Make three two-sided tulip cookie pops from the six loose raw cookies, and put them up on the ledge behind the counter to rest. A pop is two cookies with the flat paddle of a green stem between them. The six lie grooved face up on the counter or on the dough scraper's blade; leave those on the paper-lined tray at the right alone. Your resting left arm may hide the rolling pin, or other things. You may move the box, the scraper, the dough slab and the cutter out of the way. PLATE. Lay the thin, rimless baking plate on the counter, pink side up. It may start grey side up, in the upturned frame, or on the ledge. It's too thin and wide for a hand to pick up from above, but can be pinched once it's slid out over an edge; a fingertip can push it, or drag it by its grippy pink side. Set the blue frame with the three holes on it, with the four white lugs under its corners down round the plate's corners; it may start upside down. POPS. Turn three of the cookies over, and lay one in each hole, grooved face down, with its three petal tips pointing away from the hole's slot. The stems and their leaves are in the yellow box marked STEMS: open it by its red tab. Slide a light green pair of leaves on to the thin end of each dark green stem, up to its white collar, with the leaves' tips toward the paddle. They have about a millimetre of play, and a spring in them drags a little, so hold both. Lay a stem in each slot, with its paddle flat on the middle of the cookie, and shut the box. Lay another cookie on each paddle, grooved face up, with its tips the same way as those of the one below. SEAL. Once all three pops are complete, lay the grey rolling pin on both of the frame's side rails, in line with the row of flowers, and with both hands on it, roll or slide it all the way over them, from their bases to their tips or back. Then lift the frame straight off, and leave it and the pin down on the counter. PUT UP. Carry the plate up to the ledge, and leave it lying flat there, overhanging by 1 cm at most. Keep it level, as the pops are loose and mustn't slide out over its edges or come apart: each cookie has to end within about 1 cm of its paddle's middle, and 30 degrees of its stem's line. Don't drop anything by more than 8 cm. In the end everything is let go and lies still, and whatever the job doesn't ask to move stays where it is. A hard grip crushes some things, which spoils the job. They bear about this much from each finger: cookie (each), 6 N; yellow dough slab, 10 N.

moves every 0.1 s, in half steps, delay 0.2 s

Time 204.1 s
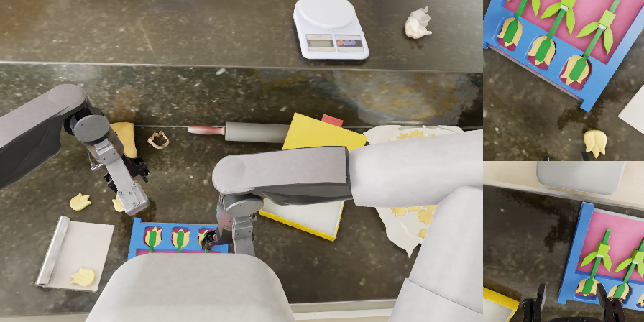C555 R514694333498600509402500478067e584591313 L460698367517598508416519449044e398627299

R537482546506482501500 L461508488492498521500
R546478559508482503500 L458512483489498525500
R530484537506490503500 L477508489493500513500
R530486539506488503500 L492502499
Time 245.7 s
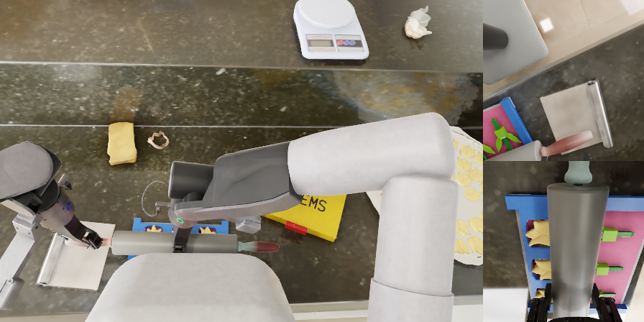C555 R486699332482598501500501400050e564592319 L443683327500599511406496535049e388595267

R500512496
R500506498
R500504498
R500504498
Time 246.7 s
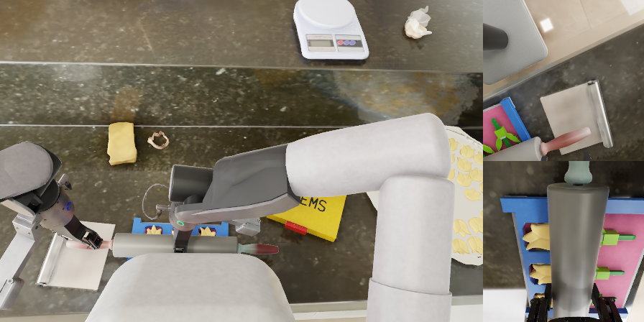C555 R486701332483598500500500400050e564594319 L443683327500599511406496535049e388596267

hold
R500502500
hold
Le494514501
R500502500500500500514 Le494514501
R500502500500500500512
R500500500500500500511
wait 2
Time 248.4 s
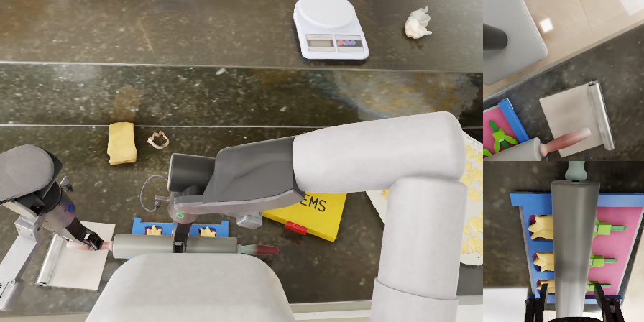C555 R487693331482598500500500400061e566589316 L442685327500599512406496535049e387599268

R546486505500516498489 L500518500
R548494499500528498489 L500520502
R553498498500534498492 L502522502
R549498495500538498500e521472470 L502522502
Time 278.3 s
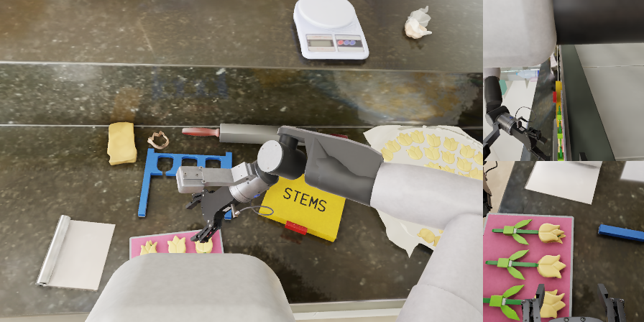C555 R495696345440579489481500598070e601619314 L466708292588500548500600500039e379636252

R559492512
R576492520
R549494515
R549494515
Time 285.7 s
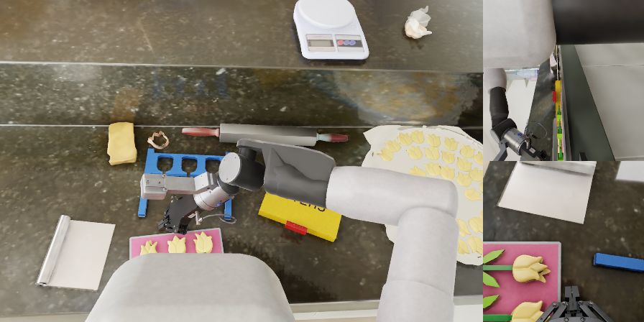C555 R476708347439578491486500599000e587630322 L466709292588500548500600500039e379636251

R504506482
R503504474500496498500
R503504470500494498500
R503504468500492498500
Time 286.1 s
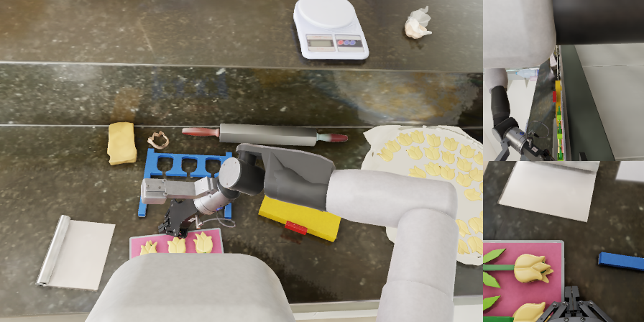C555 R476709345439578491485499599000e587631322 L466709292587500548500600500039e379636251

R503504468498492500500
R504504478e506508497
R503504490
R502476498
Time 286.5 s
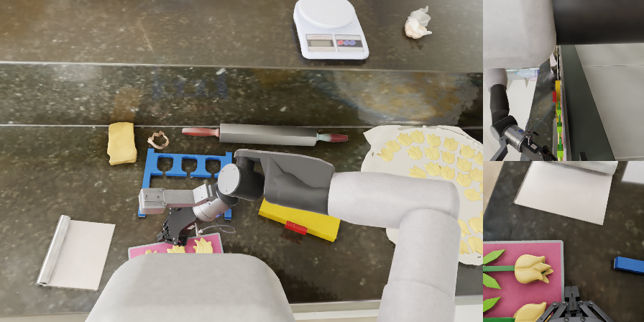C555 R476709340439579489481499598000e588631322 L466709292587500548500600500039e379636251

R502450504
R514438516502500500540
R534446520502500500540
R556466520502500500540
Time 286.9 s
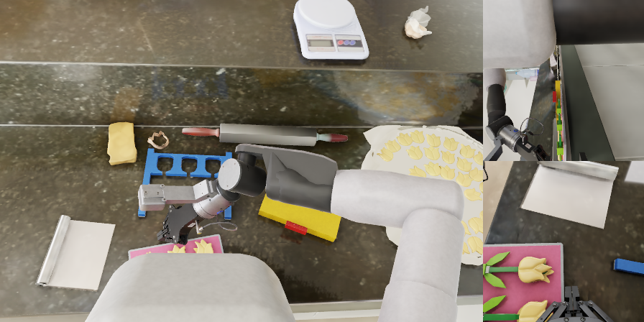C555 R477704340440579487480501598004e590629321 L466709292587500548500600500039e379636251

R568478521502500500540
R566488519500502500529e549500471
R566488519500502500516e548504469
R569488515
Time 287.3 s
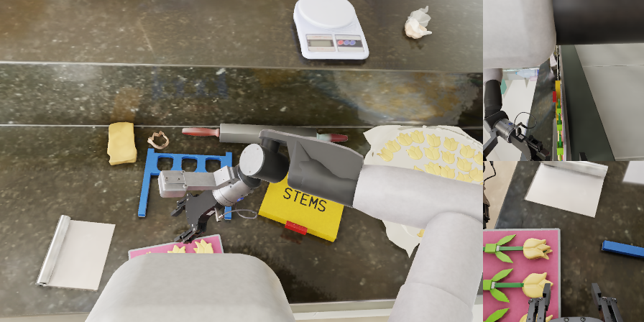C555 R487698343440579488480500598060e597625317 L466709292587500548500600500039e379636251

R571490516
R573490518
R574490518
R572490520
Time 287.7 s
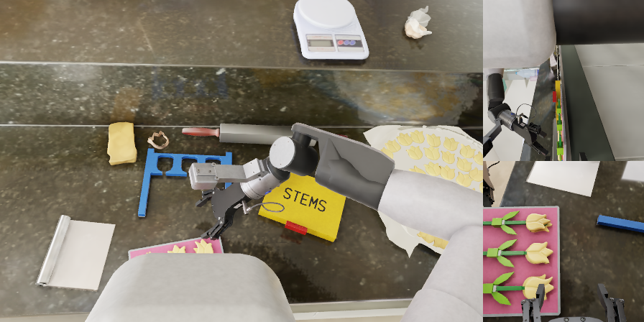C555 R501695346439579487480500598069e606625311 L466709292587500548500600500039e379636251

R574490520
R574490520
R574490520e530508467
R572490520e527508469
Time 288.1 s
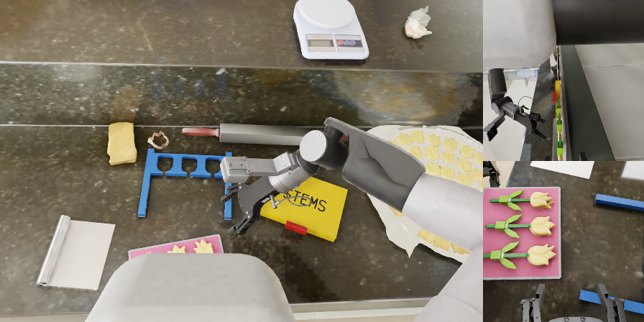C555 R515693349439579487480501598069e612624305 L466709292587500548500600500039e379636251

R572490520
R572492520
R572490520
R573490518
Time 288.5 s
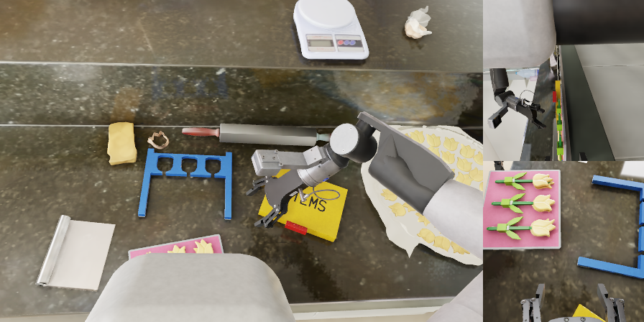C555 R529692353439579487480501598069e617625299 L466709292587500548500600500039e379636251

R569492517
R545496513
R535496510
R535496508
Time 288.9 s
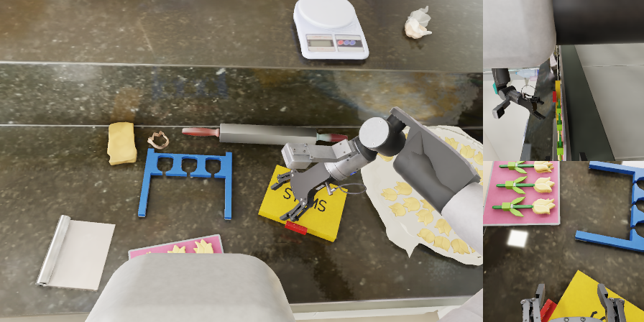C555 R542690356439579488480500598069e620624295 L466709292587500548500600500039e379636251

R537496510
R529498507
R524498505
R520498504e500482496
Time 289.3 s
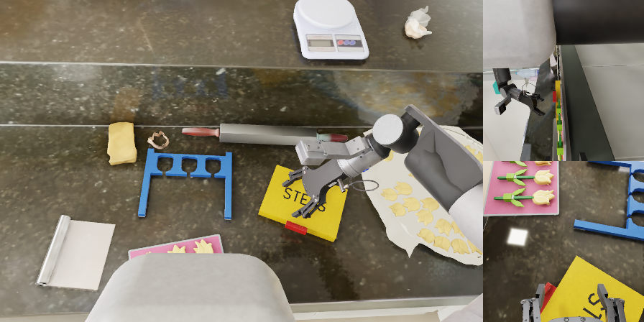C555 R548689357439579488480500598069e621624294 L466709292587500548500600500039e379636251

R518498504e500480498
R517496506
R516496504
R516498502
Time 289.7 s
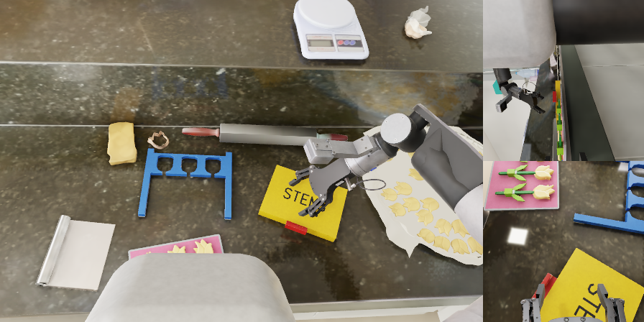C555 R551689358439579488481500598069e621622293 L466709292587500548500600500039e379636251

R512500501
R506500501
Re498490500
Re498490500
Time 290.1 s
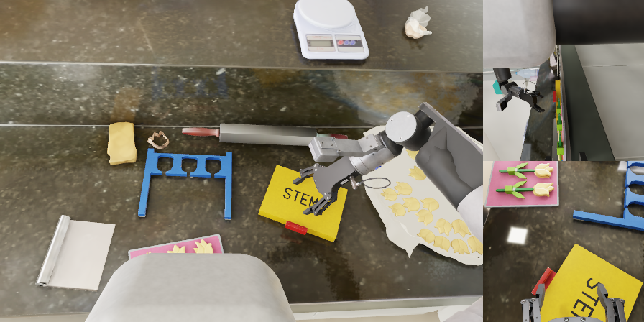C555 R553688359439579488481500598069e621622293 L466709292587500548500600500039e379636251

hold
hold
hold
hold
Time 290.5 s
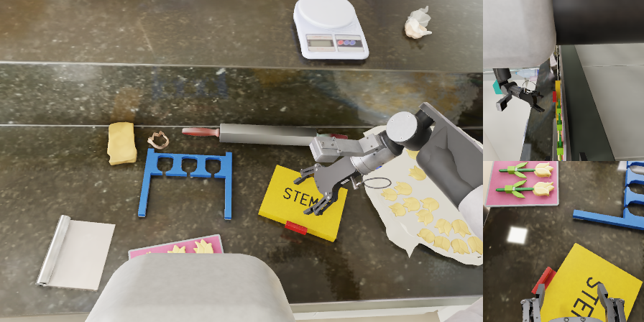C555 R554688359439579488481500598069e621621293 L466709292587500548500600500039e379636251

L516500500500496500477
L530500501500494500477
L528498497498498498485
L522498502
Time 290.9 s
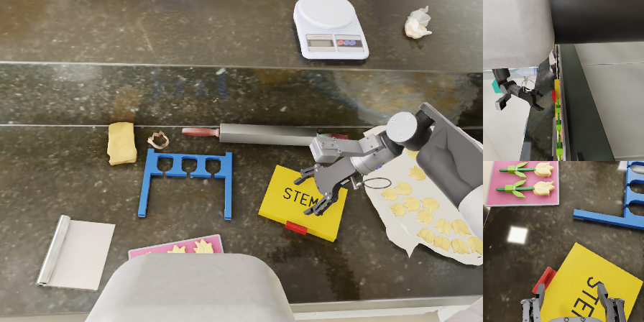C555 R554688358440579488481500598069e621621293 L468709292587500550499600500025e379637251

L519500508
L519498508500498500500
L511498507
L512498505
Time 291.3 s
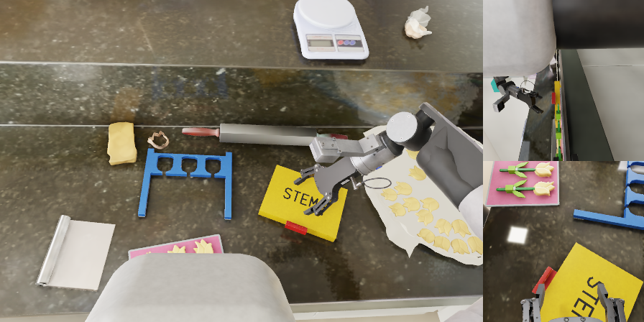C555 R554688358440579488481500598069e621621293 L472709293586500551500600499017e379639253

L511500507
L513498509
L513498509
L511496509
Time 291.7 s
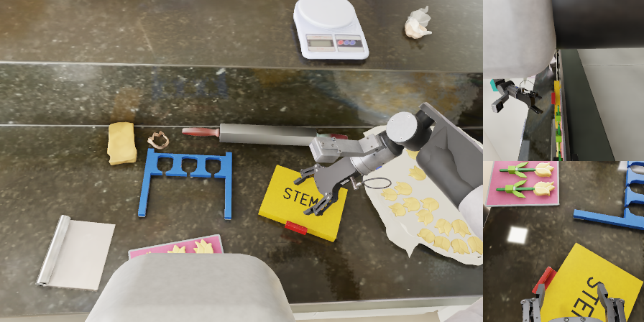C555 R554688358439579488481500598069e621621293 L475709294586501551500600499017e380640254

L505496507502500500489
L500498504502500500489
L500500502502500500494
hold
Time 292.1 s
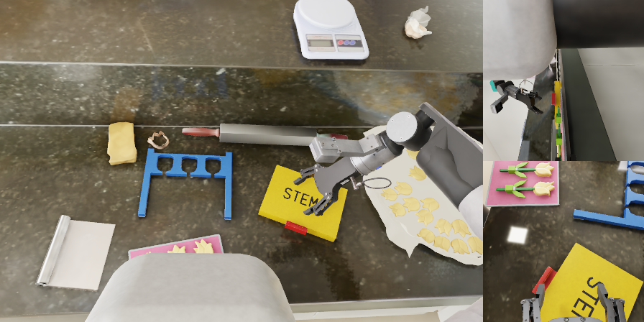C555 R554688358439579488481500598069e621621293 L476709295586501551500600499008e380641254

hold
hold
L500498502500500500496
hold
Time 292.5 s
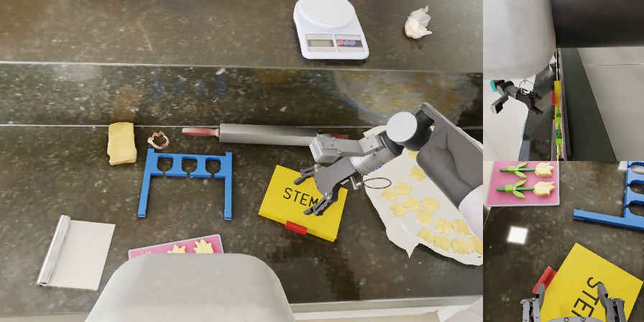C555 R554688358439579488481500598069e621621293 L476709295586500551500600500004e380641254

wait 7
L500490500
L500480500
L498472500
L500468500
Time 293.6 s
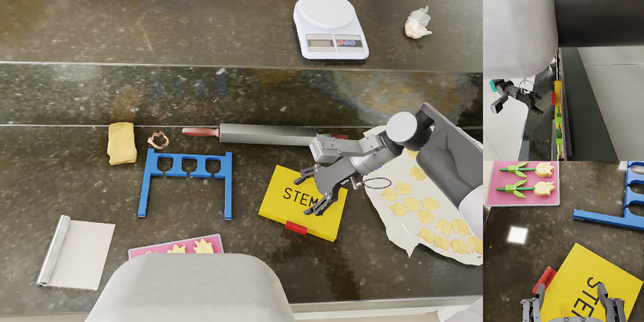C555 R554688358439579488481500598069e621621293 L476708295586501551499600499003e379640253

L496468502
L494466503
L496478504
L500490502
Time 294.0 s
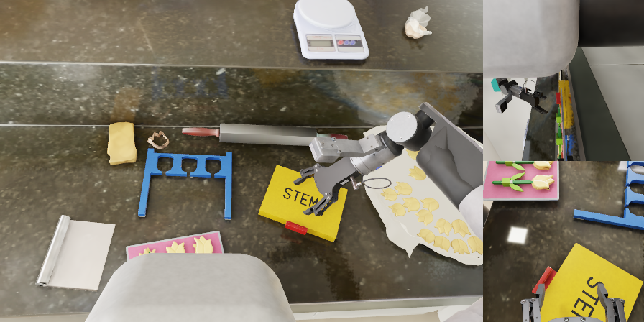C555 R554688358439579488481500598069e621621293 L476702295586501551499600499003e379635250

L502496500
hold
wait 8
L490476503500508500497
L481454508500514500497
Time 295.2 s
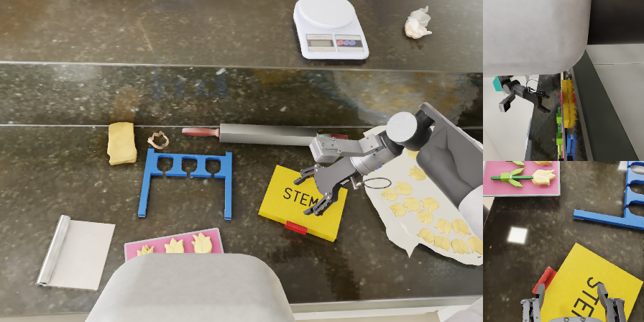C555 R554688358439579488481500598069e621621293 L475700295586501551500600500003e378633248

L474444519502514500497
L476442522502514500497
L482444532502512500497
L489446543504510502497
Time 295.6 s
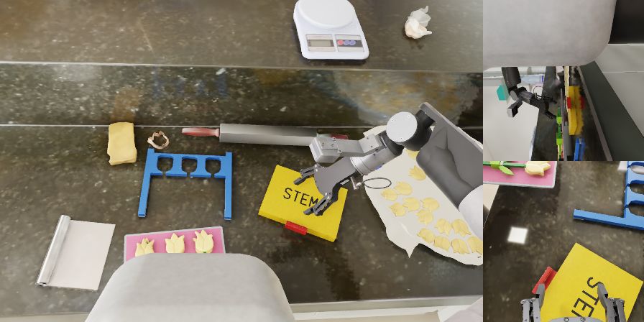C555 R554688358439579488481500598069e621621293 L472692296591500542501600499003e378627243

L500446560
L506446571
L513452570
L517458564
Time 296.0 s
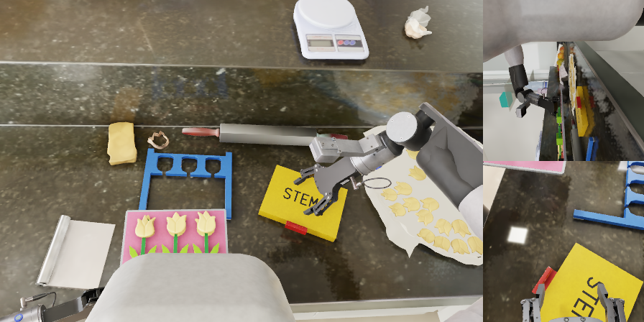C555 R554688358439579488481500598069e621621293 L471681306593501537500600499003e379623239

L516466554
L514466554
L514464560
L514466558
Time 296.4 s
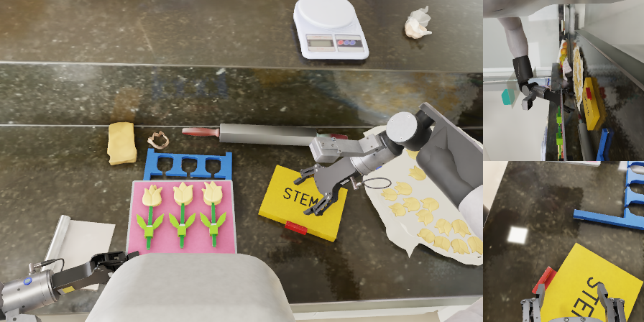C555 R554688358439579488481500598069e621621293 L474674318593500537500600500003e379626242

L514466558
L515466562500498500497
L514466556
L514466554
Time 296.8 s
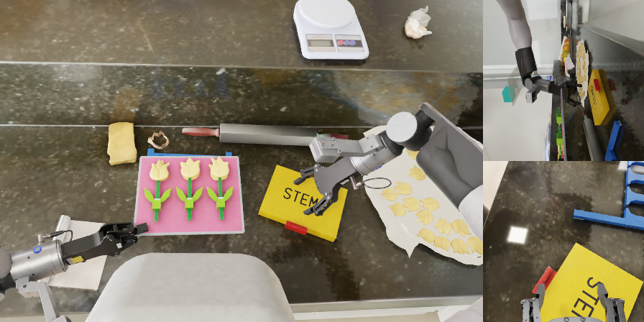C555 R554688358439579488481500598069e621621293 L477667329593501537500600499003e378628247

L513466562
L512466558
L512468558502496500497
L513468564500494500497
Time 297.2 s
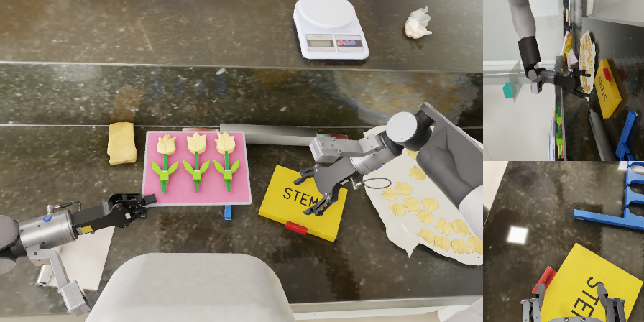C555 R554688358439579488481500598069e621621293 L480661340593500538500600499003e379631254

L510472555
L510474557502492498497e507520531
L509474567500488498497e509522533
L506480553500492498497
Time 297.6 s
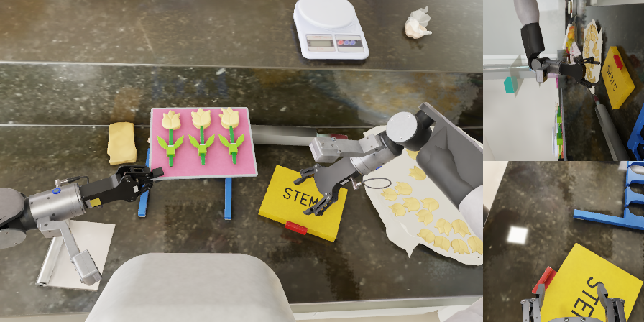C555 R554688358439579488481500598069e621621293 L482655352591500541500600500003e380633262

L504484553500490500497
L505482567500484500497
L505482551500488500497
L503486551500486500497
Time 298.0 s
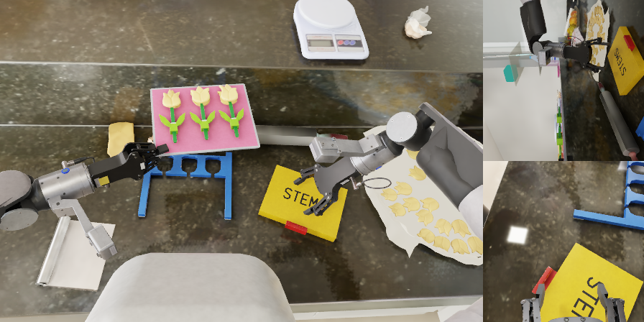C555 R554688358439579488481500598069e621621293 L483652363588500548500600500003e381636267

L499490566500478500497
L501490548500484498497
L501494546500482498497
L497496566500474500497
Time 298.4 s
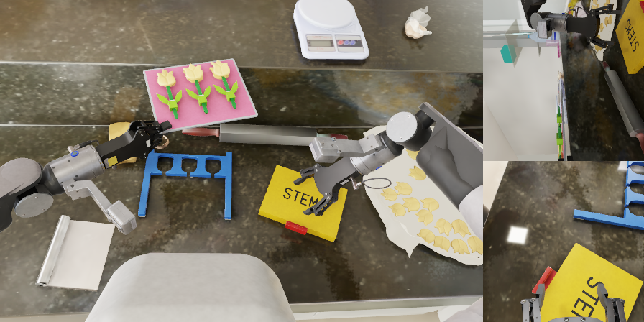C555 R554688358439579488481500598069e621621293 L484649374581500558500600500003e383637273

L499498546498482500497
L501496544498482498497
L497498564500472500497
L501498544500482500497e516522524
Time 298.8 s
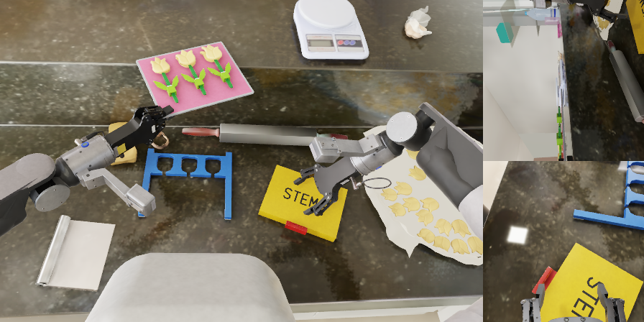C555 R554688358439579488481500598069e621621293 L483649384572500569500600500003e385639277

L501498542500482500497e517524526
L493500564500472498497
L499502544500482498497
L503500545498482500497
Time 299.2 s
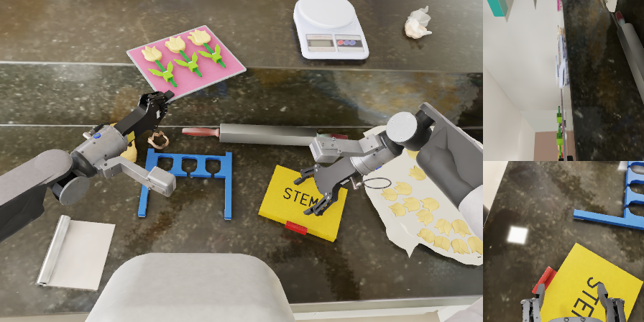C555 R554688358439579488481500598069e621621293 L482648395559500581500600500003e388643283

L495500564498472500497
L499496546500482500497
L504498539502486500497
L497502548500482500497
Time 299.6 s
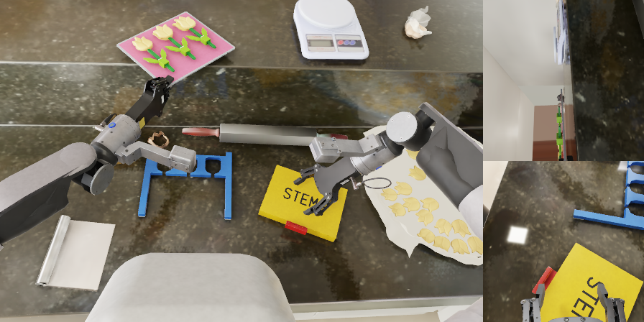C555 R554688358439579488481500598069e621621293 L481648406546500589500600500003e394645290

L500504540500484500497
L501508532500492500497
L499512528500494500497
L497514528
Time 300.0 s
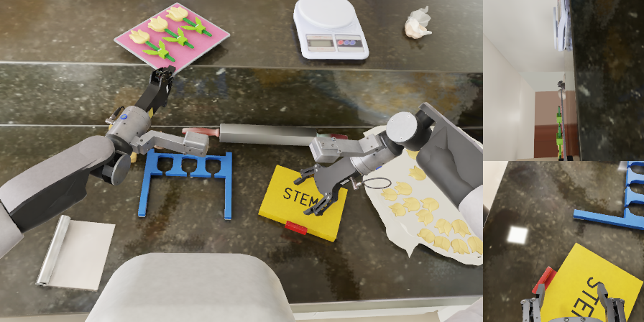C555 R554688358439579488481500598069e621621293 L481649413536500593500600500003e399647295

L500510516
L499512512
L499512510
L499516510
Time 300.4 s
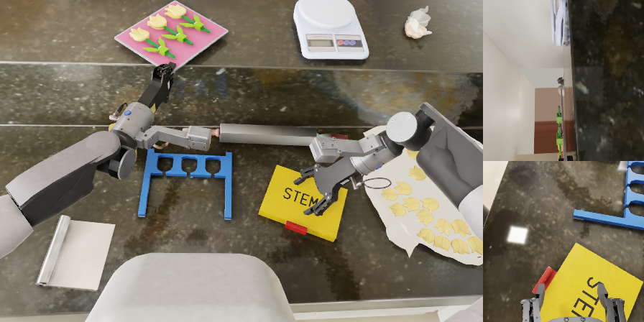C555 R554688358439579488481500598069e621621293 L481650417534499594501600500003e401648298

L501514510
L501516506
L500518504
L500514502
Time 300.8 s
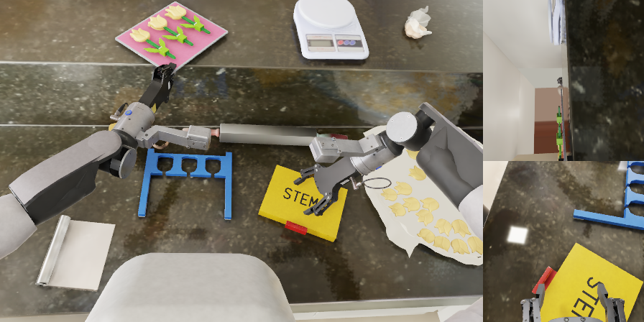C555 R554688358439579488481500598069e621621293 L481652419534499594501600500003e402649299

L500508502
hold
hold
hold
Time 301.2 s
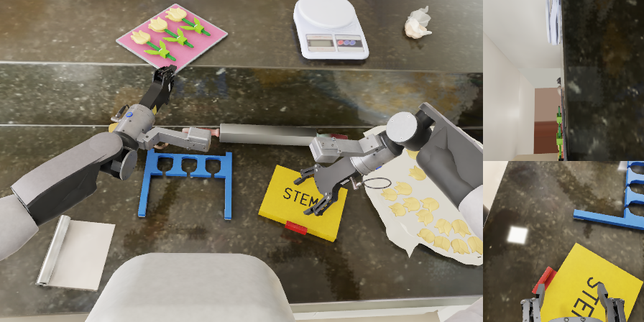C555 R554688358439579488481500598069e621621293 L481654419534499594501600500003e403649299

L500504500
L500506500
L500504500498498500523
L500504500498498500523
L500504498498500500518
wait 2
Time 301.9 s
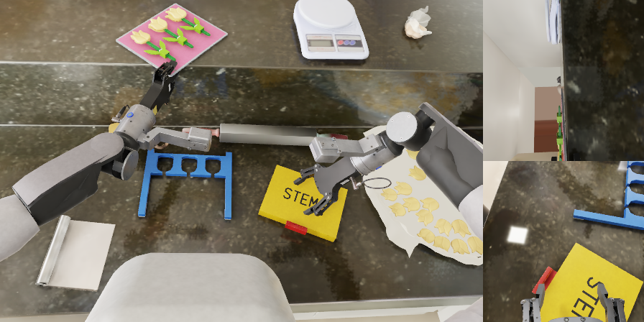C555 R554688358439579488481500598069e621621293 L481654419533499594500600500023e403649299

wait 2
L492502483
L488500466
L491502473
L492500477
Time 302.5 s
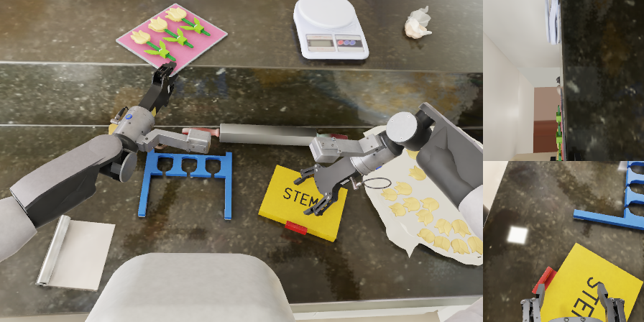C555 R554688358439579488481500598069e621621293 L480654417533500594500600500025e402649298

L490500477
L490500477
L494502481
L497500490
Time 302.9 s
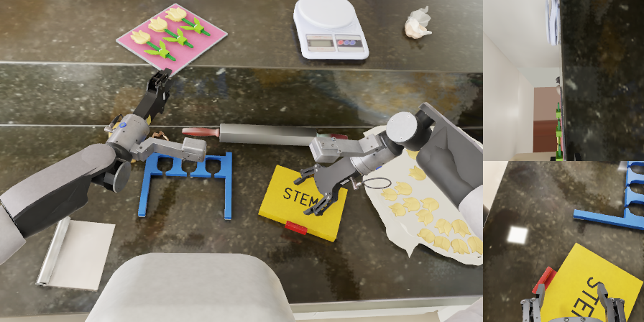C555 R554688358439579488481500598069e621621293 L478654412534500594500600500025e398649294

L502500498500486500475
L504500502502470500475
L523500496500468500486
L525504497498468500500
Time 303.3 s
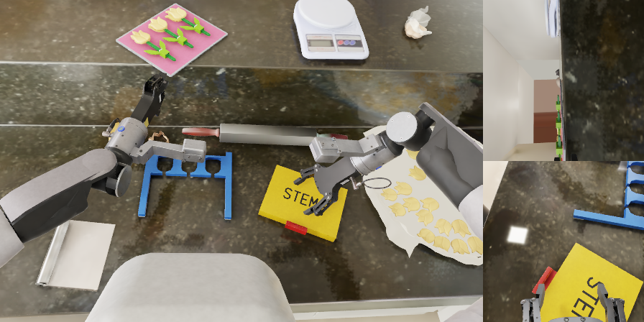C555 R554688358439579488481500598069e621621293 L476654411525500597500600500007e399650294

L524500499500466500500
L522500500502466500500
L520500500500482500500
L514500500
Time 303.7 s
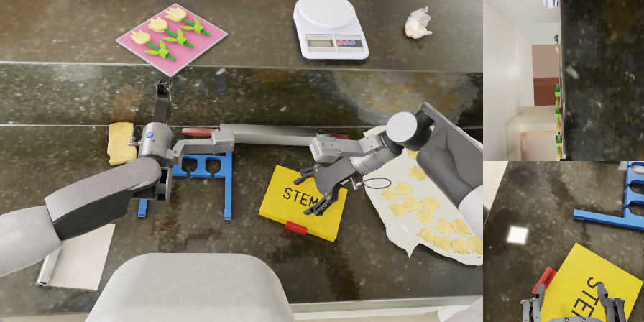C555 R554688358439579488481500598069e621621293 L478654411499500600500600500000e409653302

Le502508498
Le502510496
hold
hold
